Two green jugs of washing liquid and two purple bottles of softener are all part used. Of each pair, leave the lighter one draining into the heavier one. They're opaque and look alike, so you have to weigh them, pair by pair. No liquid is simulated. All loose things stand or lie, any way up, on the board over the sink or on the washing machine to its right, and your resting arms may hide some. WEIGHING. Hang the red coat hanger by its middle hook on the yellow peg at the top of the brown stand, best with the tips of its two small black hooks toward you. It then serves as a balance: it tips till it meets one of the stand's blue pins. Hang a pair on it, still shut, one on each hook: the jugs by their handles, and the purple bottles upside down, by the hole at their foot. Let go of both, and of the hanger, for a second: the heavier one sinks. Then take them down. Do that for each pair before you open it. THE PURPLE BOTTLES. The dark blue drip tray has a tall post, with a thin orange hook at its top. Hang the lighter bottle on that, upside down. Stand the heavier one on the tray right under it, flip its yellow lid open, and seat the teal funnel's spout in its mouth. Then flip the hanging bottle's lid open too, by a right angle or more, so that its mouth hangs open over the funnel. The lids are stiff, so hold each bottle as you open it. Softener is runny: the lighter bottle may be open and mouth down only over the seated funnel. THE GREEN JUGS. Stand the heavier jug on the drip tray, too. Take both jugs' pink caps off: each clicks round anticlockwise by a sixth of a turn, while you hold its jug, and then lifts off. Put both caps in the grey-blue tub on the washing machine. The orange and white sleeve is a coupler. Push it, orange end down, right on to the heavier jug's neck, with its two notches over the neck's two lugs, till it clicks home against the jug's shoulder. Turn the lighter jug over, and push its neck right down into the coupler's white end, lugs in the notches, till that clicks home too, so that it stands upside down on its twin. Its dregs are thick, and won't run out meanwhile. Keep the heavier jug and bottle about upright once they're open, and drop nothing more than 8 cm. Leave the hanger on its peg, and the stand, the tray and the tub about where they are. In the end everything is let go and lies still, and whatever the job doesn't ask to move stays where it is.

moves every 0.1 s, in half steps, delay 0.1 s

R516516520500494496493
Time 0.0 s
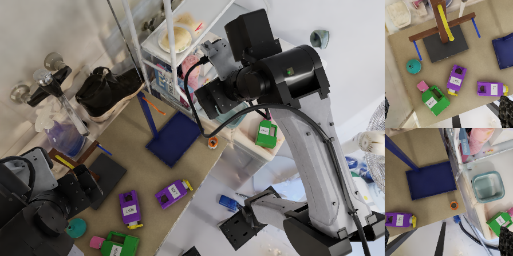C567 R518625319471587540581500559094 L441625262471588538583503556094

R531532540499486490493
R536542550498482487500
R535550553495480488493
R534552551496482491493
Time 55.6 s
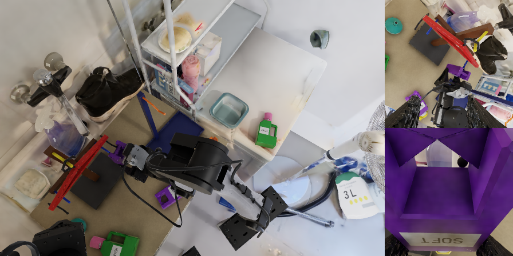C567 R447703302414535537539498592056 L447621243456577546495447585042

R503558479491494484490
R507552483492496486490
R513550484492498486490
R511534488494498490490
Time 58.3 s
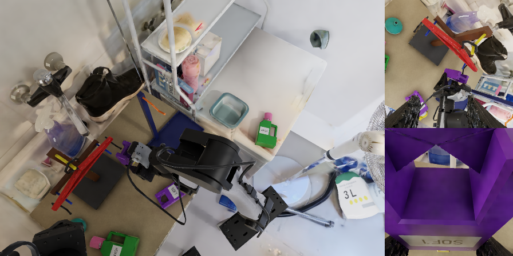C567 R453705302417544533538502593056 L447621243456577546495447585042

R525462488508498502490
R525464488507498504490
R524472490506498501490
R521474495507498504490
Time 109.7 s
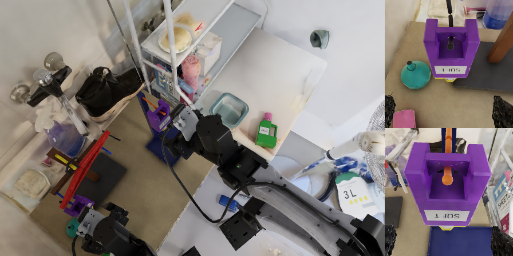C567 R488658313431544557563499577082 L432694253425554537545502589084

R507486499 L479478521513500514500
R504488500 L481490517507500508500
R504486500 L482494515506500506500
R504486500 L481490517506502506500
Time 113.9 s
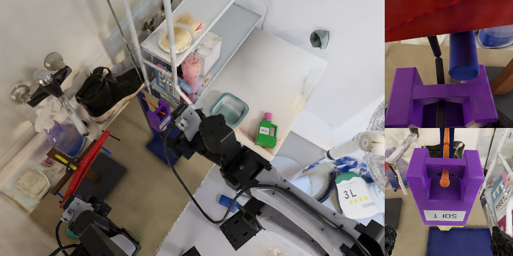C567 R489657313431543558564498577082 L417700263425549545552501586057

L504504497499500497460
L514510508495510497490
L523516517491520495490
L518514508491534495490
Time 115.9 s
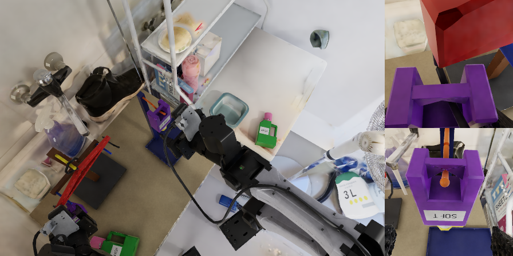C567 R489657313431543558564498577082 L413695257446551566578501563057

L508486502
L506486501
L505492503
L504498502
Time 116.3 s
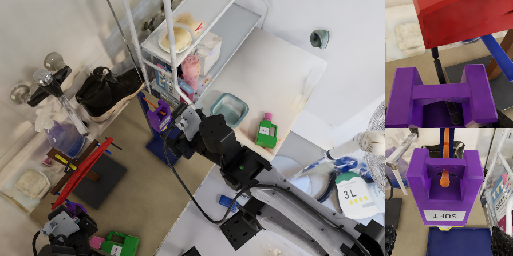C567 R489657313431543558564498577082 L414693257445550567578502563057

hold
hold
hold
hold
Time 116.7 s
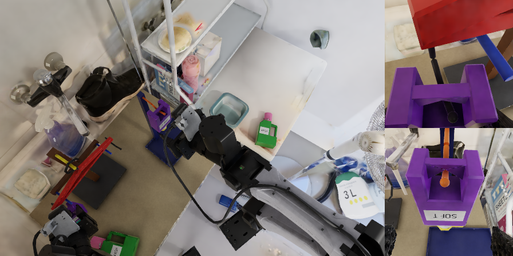C567 R489657313431543558564498577082 L414693257446550568578501562057

L510502499
L521502495499502497490
L524498490
L519490490
L515492485
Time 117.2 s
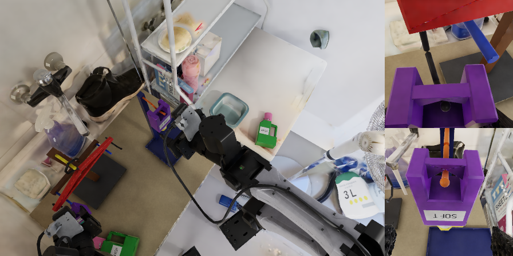C567 R489657313431543558564498577082 L417693256446550568579501562057

L515500485
L514504487
L514504487500500500490
L511500488
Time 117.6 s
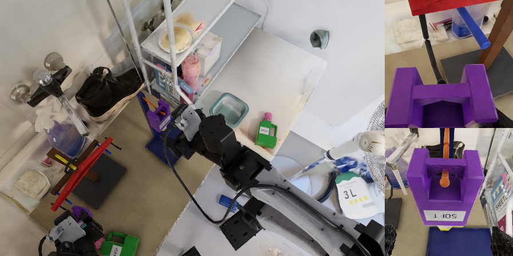C567 R489657313431543558564498577082 L419693253446551568578500562057

L509498487
L504496493
L502498496
hold
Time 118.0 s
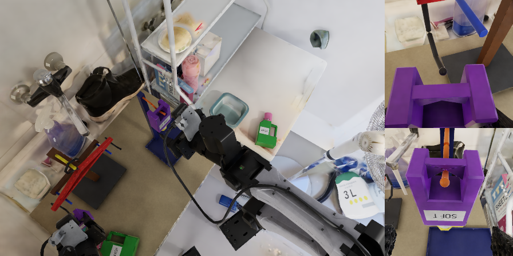C567 R489657313431543558564498577082 L420692252446550568578501562057

hold
hold
hold
L519500490505496496490
L537500479509494489490
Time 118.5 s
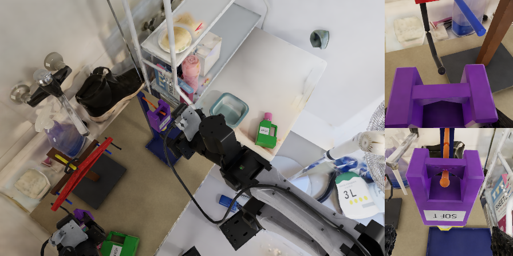C567 R489657313431543558564498577082 L421692251446550568578501562057

L543488492517492486490
L541478513526492482490
R497496501496502507500 L539468542536494476490
R496492500493502512500 L540464556543496471490
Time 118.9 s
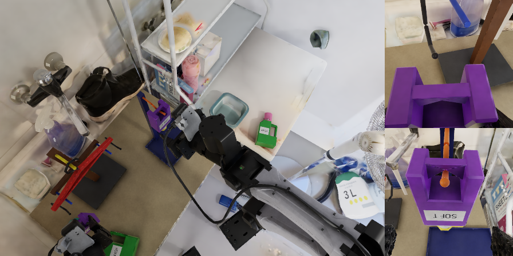C567 R489657313431543558564498577082 L427689251445546569575492565057

R491478491486504526500 L535452565548496471490
R488468480481504538500 L526440565549492472490
R489458471477504546500 L517426564553490474490
R488462464475504550500 L509416562553488474490
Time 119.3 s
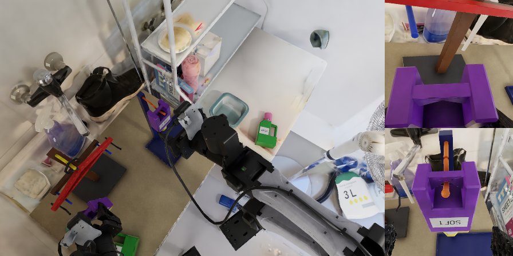C567 R489651311427535558565512575082 L435684261454539580574467559057

R486470458470502550506 L506412556555486475490
R484474459468500551506 L506408556555486475490
R481468464468498551506 L506404551556486476490
R476462469467498552500 L508402548557486475490
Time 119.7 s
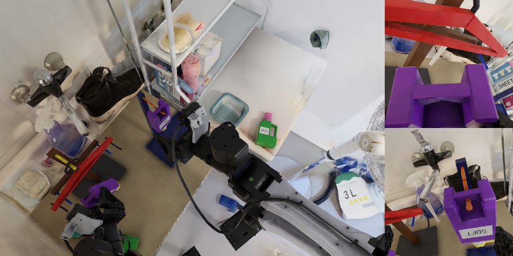C567 R487643306420521555559536572088 L440675270458528586566444550057

R472458473467496552500 L509398542557484475490
R467456477467494552500 L511396538559486476490
R469456485466494550505 L511394534560486474490
R467462489464492549505 L509394530560488474490
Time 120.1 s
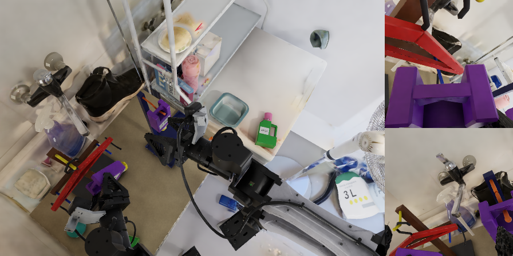C567 R482634301414506550544559568091 L445666278461514591556426536057

R472466489463490546500 L505392528560488474490
R475470491463488546500 L503384527560490474490
R482474490463488546500 L499376531562492475490
R486478488464486544500 L493368537562494475490
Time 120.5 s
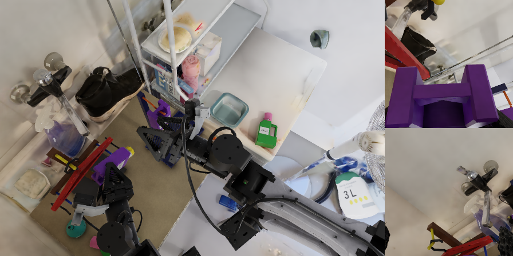C567 R479628301412494548526577558093 L450659283463504593543412521057

R483482493465486542500 L489354544563494477490
R480488498464484540500 L486352547563496477490
R468498512466486534500 L487358548561496477490
R462508520466488529500 L487368545558498477490
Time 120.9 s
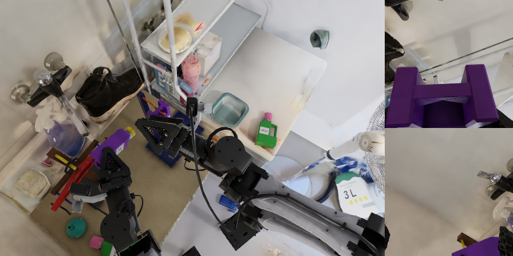C567 R476623301412483545506588546093 L451645291465489593531405501057

R470512518473490520500 L486392529548496483490
R466482516488494518500 L487390523550496480490
R459452516498498520500 L489386524554496477490
R463456514501500514500 L493390526551498478490
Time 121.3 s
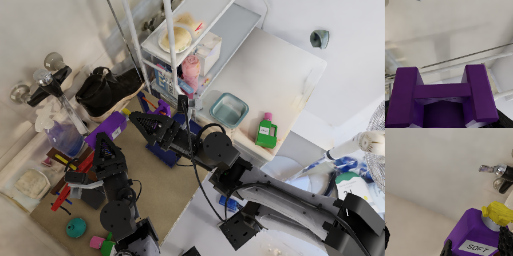C567 R471624305412481544498593537093 L451636297465480591521403486057

R477470505500500512500 L493404517546496482490
R495488504501504507500 L490420506540494486490
R498498508498504504500 L489430503534494489490
R496502507 L491432504533494491490
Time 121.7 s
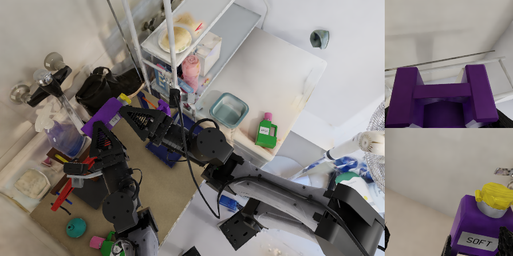C567 R468620305412476542494592539093 L452630300464473589513404476057

R495506509 L493430505533496491490
R496506507 L494432506532496492490
R497502505 L494438503529496493490
L492446498525494496490
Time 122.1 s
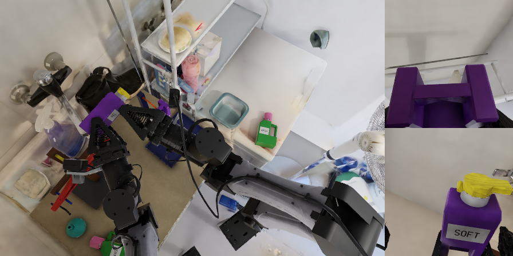C567 R468621305413477543494592538093 L452627301464470588510405471057

L492450498523494496490
L492452498522494498490
L492454498522494498490
L494452499522496498490
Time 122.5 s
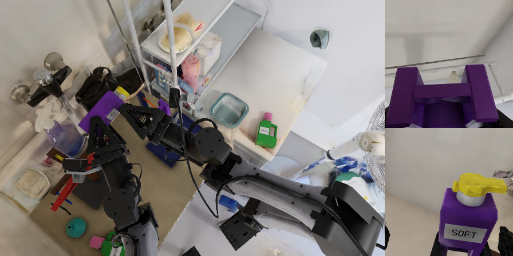C567 R468620306413477544494593538093 L451626302463468587510405469057

L495458497519496499490
L497468494514496499490
L498484495509498500490
L498496499
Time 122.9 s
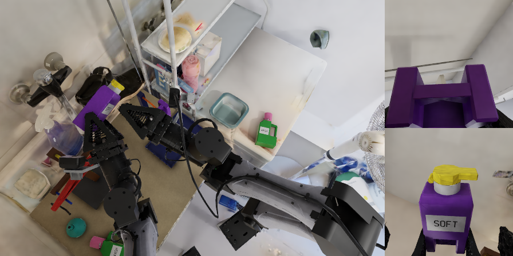C567 R468620306413477544494592538093 L451620301461461583510408461057

hold
L499504502
hold
hold
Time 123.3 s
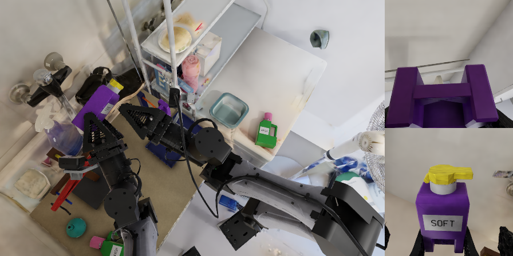C567 R468620306413477544494592538093 L451620301461460583510409461057

R490498501
R480494503501498498500
R474492506
R475490509503498499500
R484496507
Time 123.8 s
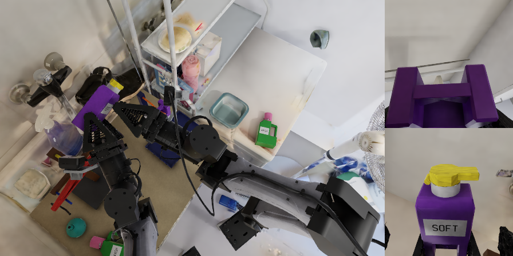C567 R465619306413477543493592537093 L451620301461460583510409461057

R494498503
hold
R501496498
R491492504
R482492508
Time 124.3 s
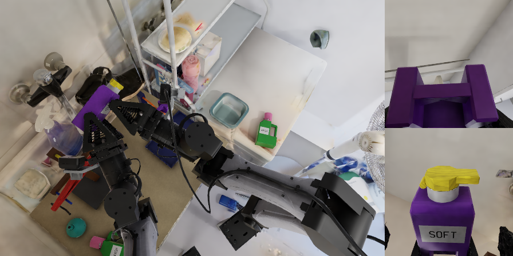C567 R463619307412477543494593537093 L451620301461460583510409461057

R478492511
R480496507
R486496504
R488496505
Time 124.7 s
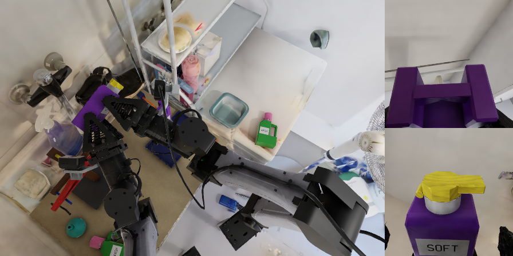C567 R459618309412477542494593537093 L451620301461460583510409461057

R488496505
R484496507
R484496507
R492498507
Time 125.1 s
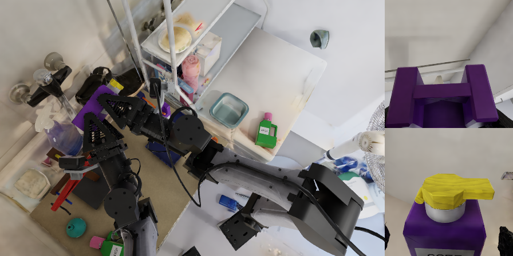C567 R457617310412477542493593537093 L451621301461461583510408461057

R498500504
hold
hold
R502500501503502499460
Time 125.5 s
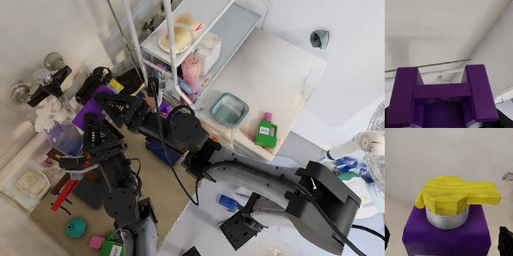C567 R457617310412477541493593537093 L451621302461461583510408461057

R501500503503502499460
R501502503503502499460
R501498498503500499460
R501498498503500499460
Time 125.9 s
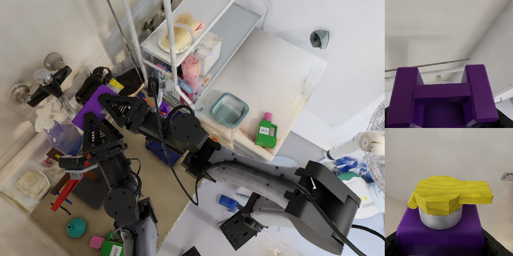C567 R457617310412477542494593537056 L451620301461460583510409461057

R501498498503500499460
hold
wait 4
L500502500498500499525
L500502500498500499525
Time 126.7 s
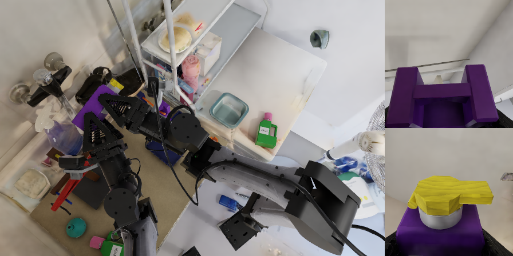C567 R457617310412477542494592538056 L451620301461460583509409461059

L500500500500500500523
R501496498 L500498500502498501500
R502486492504494505490 L515522485495502502500
R503478486513492505490 L528544470488506500500
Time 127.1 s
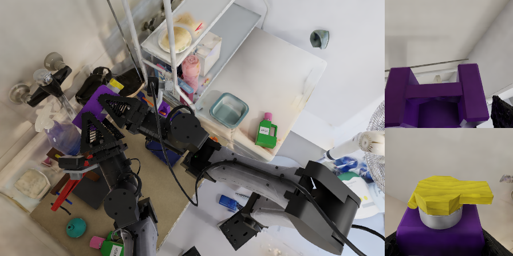C567 R457617310412477542496591540056 L451620301461460583510409460082

R503476486515492506490 L529550468487506499500
R531478501526496503490 L532562472477510504500
R558484518535502499490 L532572479469514506500
R558488518532504500490 L527572485469512506500
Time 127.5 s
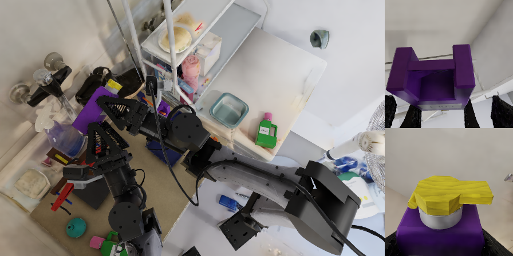C567 R457616310411476539496588546056 L455621296465460585510408461082

R565498506534502492490 L517570489463516509493
R568502492538496485490 L511568492456520514493
R572516478540490477490 L512578491450524516490
R571530471538486468490 L523584492446530516494
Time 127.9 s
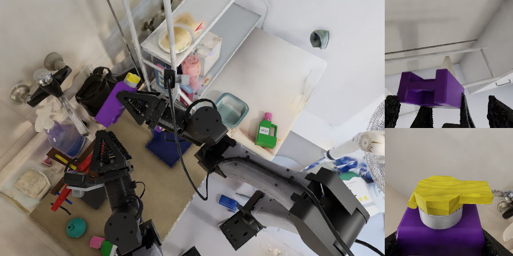C567 R470617315411475538505578563056 L457624291475469592515405472073

R551554448530476462490 L528596499442534514491
R544574437524468456490 L528598499442534514494
R537588429520462456490 L529588498447536514492
R536594426516460459490 L531580494451538514494
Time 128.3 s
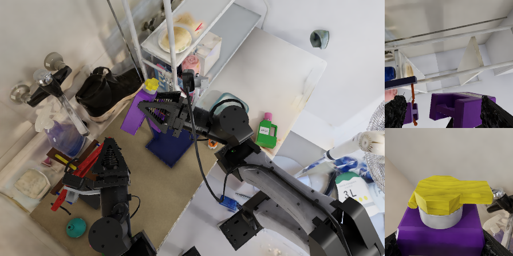C567 R479621308405484525510563577056 L459634289490491599520402493062

R524578440507466467490 L527562497462530511500
R526578437508464473490 L527562492466530508494
R530578432512460475490 L527562488466532508495
R527568446508468482490 L518550487474524506500
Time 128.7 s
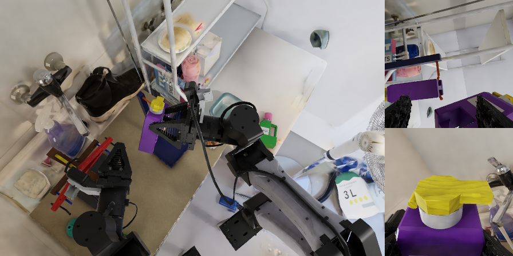C567 R483628301401494511506555584056 L462640288503505600524403504056

R530572450512464486490 L521552487474530506494
R533580452516460488490 L527562485472534505494
R532598467521464491490 L524568481471534502491
R524604477523466495490 L525572480472534501494
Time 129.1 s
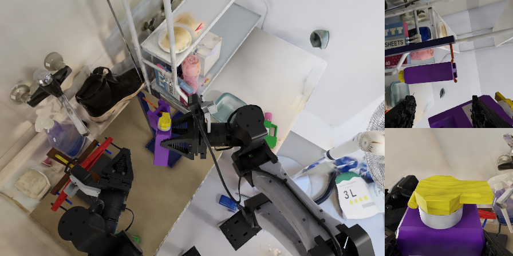C567 R488639296400501494495545589056 L464645286517518597530405512047

R519598483526470498490 L525572480475532500500
R516592484529476502490 L525570480478530499500
R512588482532480504490 L526570478480528498500
R509594480531482506490 L525570475481528497500
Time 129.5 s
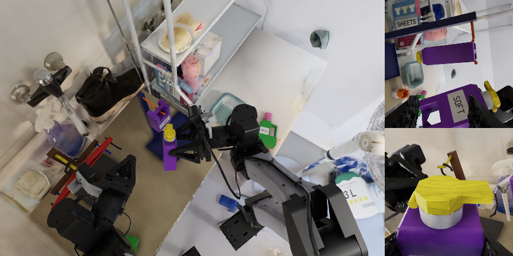C567 R489652295401504484487535593056 L466651284528527592534407517044

R508568482525486505490 L521556478486522497500
R506568476523486504490 L524556477486522497500
R504568468525486505490 L529560473485522494500
R502584463517486502490 L529566473483522493500
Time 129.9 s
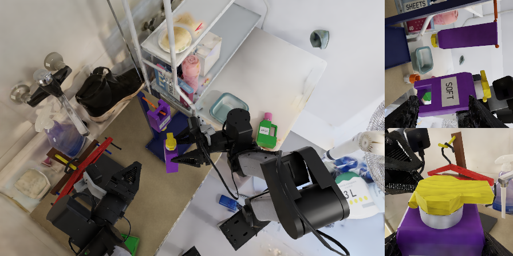C567 R489663295402505480481521596056 L468659282536533587537409519044

R503594449513484501490 L533572466481526489500
R501586441518482501490 L539572462481528489500
R502566446519482503490 L537560466483526489500
R505566441517482502490 L546558459484530487500
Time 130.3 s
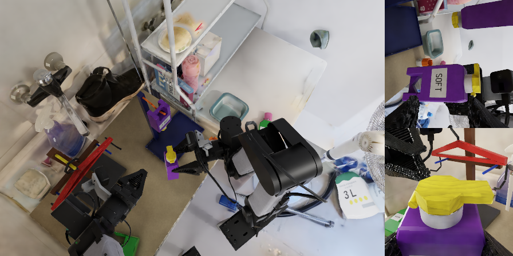C567 R488678290404507473474509596056 L471669279547541578540411523044

R506572435513482498490 L547558455483534486500
R510558441504486497490 L540546460485526485500
R511558440500486496490 L544540458485530485500
R513564439498488492490 L546534454486536483500
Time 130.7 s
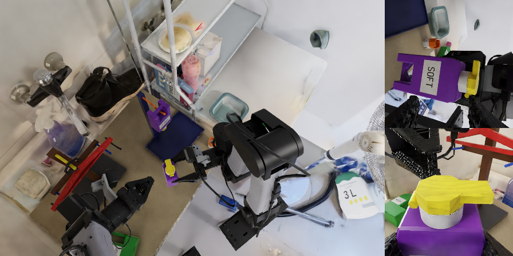C567 R487685284406509468467497594056 L475676275558543569541411521044

R514566433496486491490 L544530458487544479500
R517562432498486492490 L547524455486548476500
R520558435492486489490 L539516467489546474500
R521552436488488489490 L530510475492542473500
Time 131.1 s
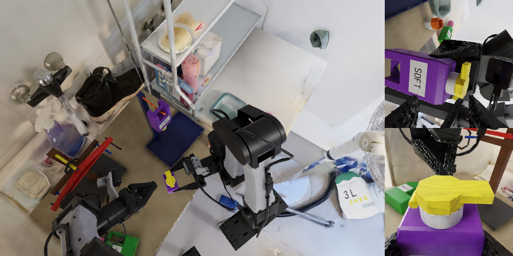C567 R487693278408513462461489591056 L476681274571543556543411514044

R522538448483492489490 L530504478491532475500
R522532455479494488490 L544500478490522476500
R520520461481494489490 L553496479487512479500
R520518461479494488490 L553500483483508477500
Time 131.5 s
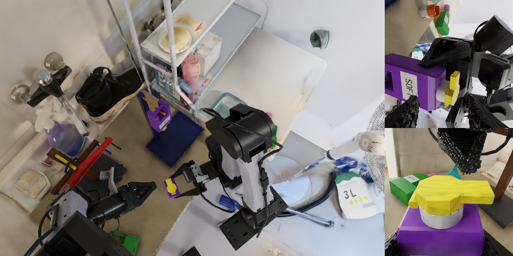C567 R488697275409515460458485590056 L476683275578540548543410506044

R520518461476494489490 L550502484482504479500
R519516462476496489490 L545506484482500479500
R518514464476496489490 L544506486484498480500
R518514464476496489490 L543504489486498481500
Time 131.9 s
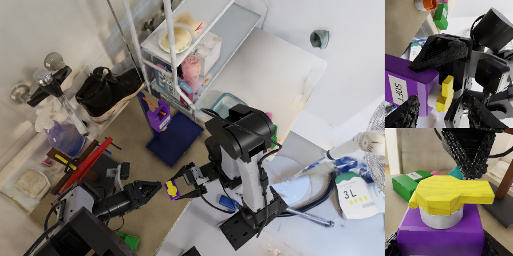C567 R488698274410516459457485589056 L480684275580541544542410507044

R518510464478496490490 L537500491487498482500
R518510467475496491490 L531496490487498482500
R518510467475496491490 L527494488487496482500
R518510467474496490490 L527492485487496482500
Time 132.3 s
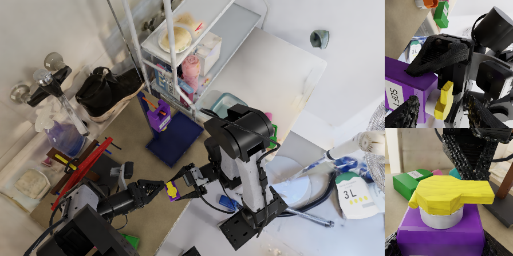C567 R488699273410516459457484589056 L481685276580541544542409508044

R518508467474496490490 L528492483489498483500
R516506470477496492490 L529492481489498483500
R514502475481496494490 L525492484490498485500
R511500481486498497490 L517490489491498488500
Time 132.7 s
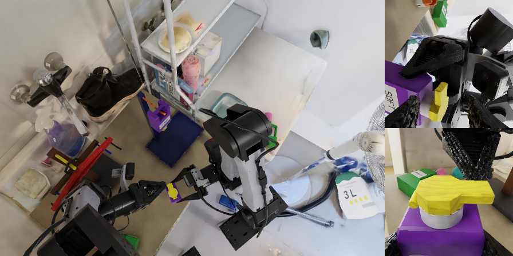C567 R489700271411517458456491589056 L483685275581539544538408510044

R504496489491498500490 L511490492493500492500
R502494492 L506492494494500494500
R497492501 L505496496
R497492505504498505490
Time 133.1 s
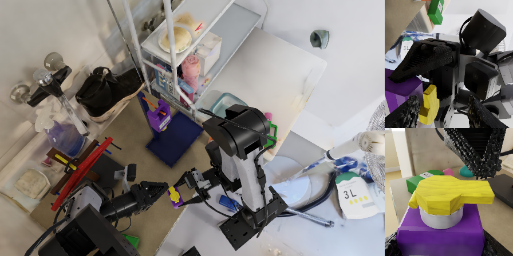C567 R490700269411516456455497589056 L484684274582537543535407513044

R497494505
R497496505
R497496505
R497496505
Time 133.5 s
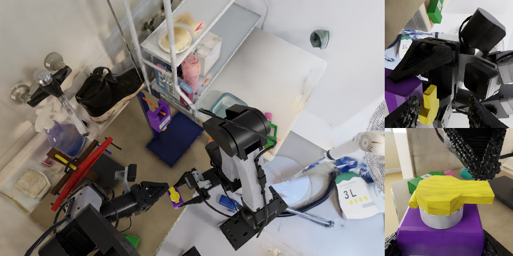C567 R490700269412515456455497589056 L485684274583537543534407513044

R497498505
R498500504
hold
hold
